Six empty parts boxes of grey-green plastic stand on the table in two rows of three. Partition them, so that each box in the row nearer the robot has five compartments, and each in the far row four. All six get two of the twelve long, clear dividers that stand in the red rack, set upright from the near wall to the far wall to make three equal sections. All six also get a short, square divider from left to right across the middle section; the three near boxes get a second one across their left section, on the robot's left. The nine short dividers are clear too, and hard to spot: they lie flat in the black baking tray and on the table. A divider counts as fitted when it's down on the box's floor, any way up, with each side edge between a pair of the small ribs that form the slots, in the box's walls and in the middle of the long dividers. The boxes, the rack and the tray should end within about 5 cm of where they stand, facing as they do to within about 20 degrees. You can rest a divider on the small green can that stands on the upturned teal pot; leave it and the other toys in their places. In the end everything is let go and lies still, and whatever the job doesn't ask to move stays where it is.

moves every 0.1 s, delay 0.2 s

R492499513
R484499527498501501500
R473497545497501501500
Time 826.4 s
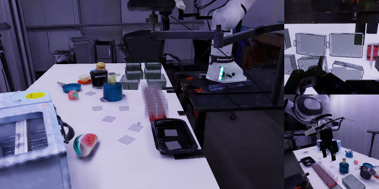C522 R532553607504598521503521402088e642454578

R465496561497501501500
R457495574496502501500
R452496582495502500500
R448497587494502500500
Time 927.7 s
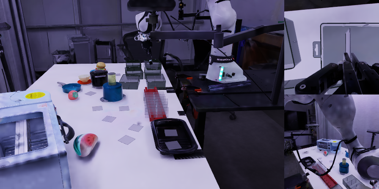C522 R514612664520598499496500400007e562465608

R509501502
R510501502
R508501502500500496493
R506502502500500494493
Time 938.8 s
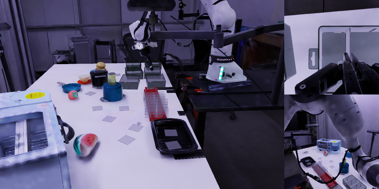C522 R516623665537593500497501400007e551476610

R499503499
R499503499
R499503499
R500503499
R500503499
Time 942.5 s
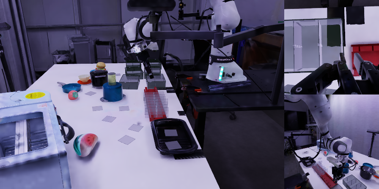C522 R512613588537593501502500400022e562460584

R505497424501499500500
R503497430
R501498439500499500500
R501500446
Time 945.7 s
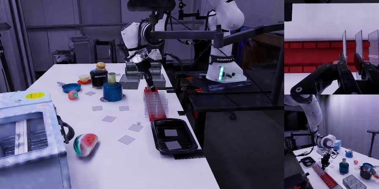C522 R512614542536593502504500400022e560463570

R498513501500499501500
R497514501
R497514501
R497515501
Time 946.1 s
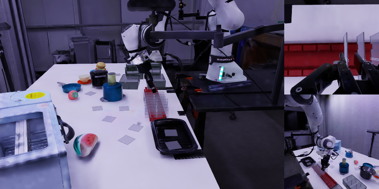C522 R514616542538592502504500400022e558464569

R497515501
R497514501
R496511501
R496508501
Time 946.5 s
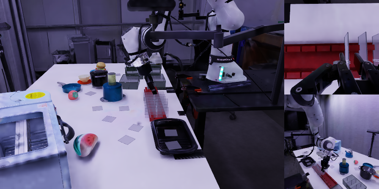C522 R514619542538592502504500400022e557465569

R495506501
R495505501
R495504501
R495504501
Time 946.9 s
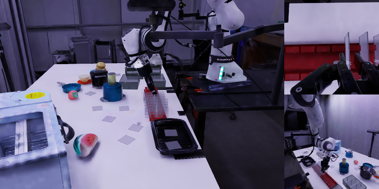C522 R514620542539592502504500400022e556466569

R497504501
R498503502
R500502502
hold
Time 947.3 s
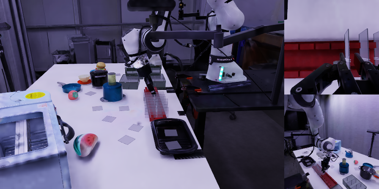C522 R513621542537593502504500400022e555466569

hold
R501499501500499499478
R501499501500500499478
R501499500500500499481
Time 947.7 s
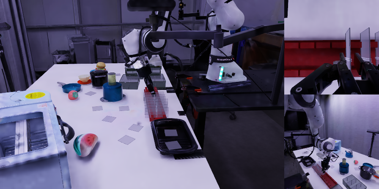C522 R513622542536593502505500400021e555466569

R501499500500500499490
R501499500500500499493
R501499500500500499493
R501499500500500499493
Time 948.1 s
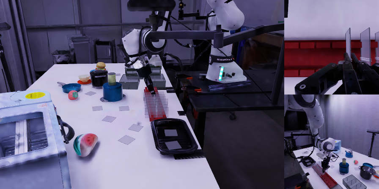C522 R513622543536593502505500400008e555466569

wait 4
R500494500
R500490500
R499482500
R499475500
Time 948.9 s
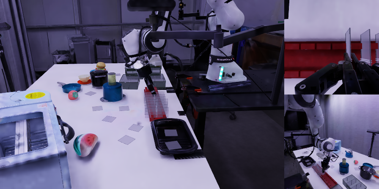C522 R514621543537593503505501400008e555466569

R499469510
R499465520500501502493
R500468539499501503493
R502472554499502504493
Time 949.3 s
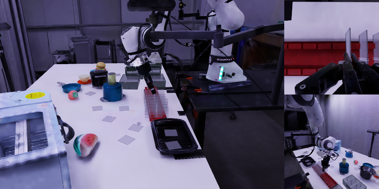C522 R513617543538592503506501400008e557464570

R505475571499502504493
R506476580500502504493
R506479587500502505493
R506482589500502506493
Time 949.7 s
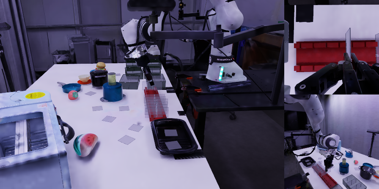C522 R511611559536593502504500400008e563460575

R506486590500502507493
R504489589500502508493
R502493588500502509493
R501495588500502509493
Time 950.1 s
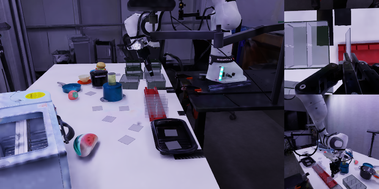C522 R512607587534594501501501400008e568456583

R500497587500502508493
R499498587500502508493
R496498583500501508493
R493500580501501507493
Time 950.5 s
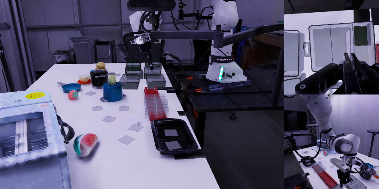C522 R514606615529596499498500400008e570456590

R491503572501500506493
R490505565501500505493
R489512554501500504493
R489518546501500504493
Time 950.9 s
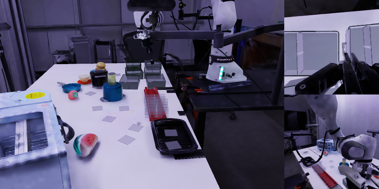C522 R515604639524597498496499400008e570457597

R489524529501500503493
R489529516501501503493
R489523506500501503493
R489516502500501504493
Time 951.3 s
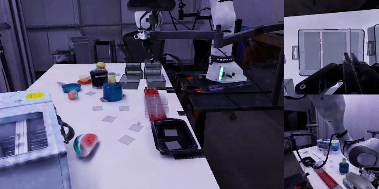C522 R515607652524597499496500400008e567460602

R489508501500501504493
R489503501500501504493
R489502501500501504493
R490502500500501504493
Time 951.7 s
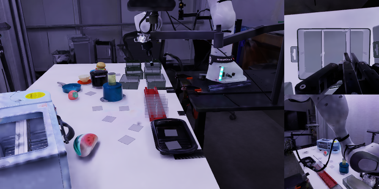C522 R515612653524597499496500400008e563463603

R492502500500500503493
R495503499
R497502499
hold
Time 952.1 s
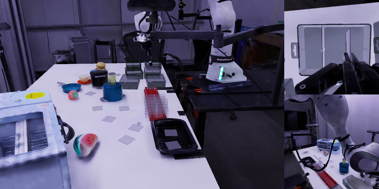C522 R513611653521598500496500400008e563463603

hold
hold
hold
hold
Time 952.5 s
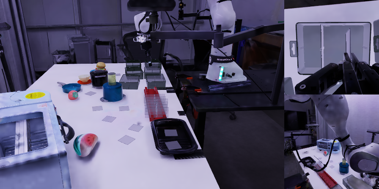C522 R512612653521598499496500400007e563463603

hold
R504500500
R507501500
R510502500
R510502499
R512502498
R513502498
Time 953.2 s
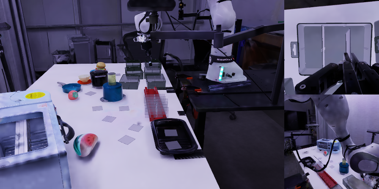C522 R513612653521598499496500400007e563463604

R514501498501500499493
R512501498501500496493
R510501498501500494493
R508501500501500491493
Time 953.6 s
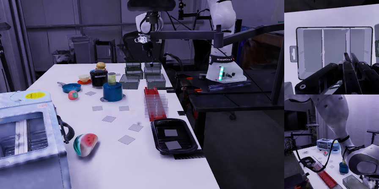C522 R515613653521598499496500400007e563463604

R506502501501500489493
R502502502501500487493
R500503503502500487493
R500504504503500489493
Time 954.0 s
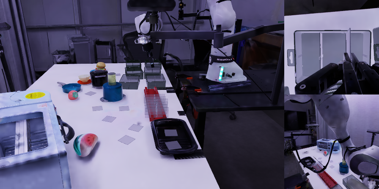C522 R516614652526597497496498400007e562464604

R501505504503501491493
R503502505503501493493
R504499505503501494493
R504497504504501495493
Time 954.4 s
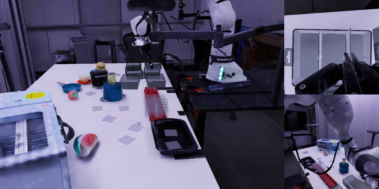C522 R515616652532595496497497400007e558467605

R505496504504501496493
R505496503504501496493
R505496502503501496493
R503497502502500498493
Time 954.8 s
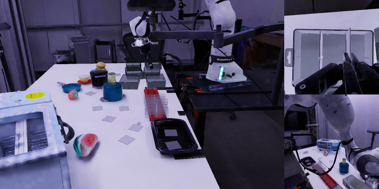C522 R515617652534594497496498400007e557468605

R502498501
R502499501
hold
hold
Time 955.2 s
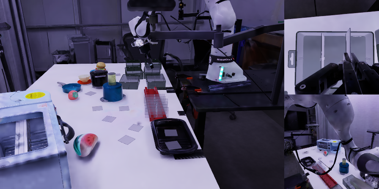C522 R516616653536593499496501400007e556468604

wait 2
R500500498
R499500498
R499500498
R499500498
R499500498
R499500498
R499500498
hold
R499503499
R498506499
R498509499
R498508498
R497507497
R497506498
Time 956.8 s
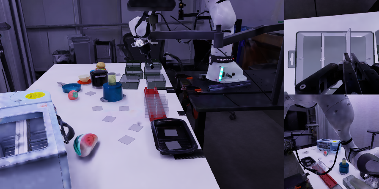C522 R516616653537593499496501400007e556468604

R496505499
R496504500
R496504500
R496504500
R496504500
R496504501
R497503501
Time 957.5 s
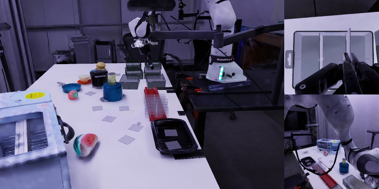C522 R516617652537593499497501400007e556469604

R498502501
hold
hold
hold
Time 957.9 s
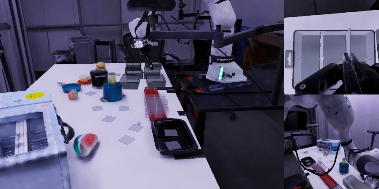C522 R516618652536593500497501400007e555469604

hold
R498502501
R498505501
R497508501
R497508501500499501493
R497509501
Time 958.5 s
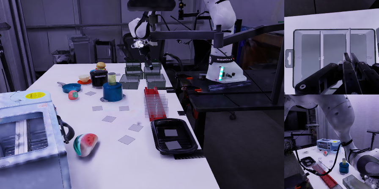C522 R515618652536593499496501400007e555469604

R498510500
R498510500
R499510500
R499511500500500499493
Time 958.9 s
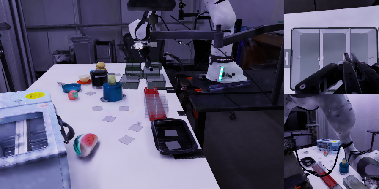C522 R515621652535594500496501400007e554471605

R500511500
R500508500
R500505500
R500503500
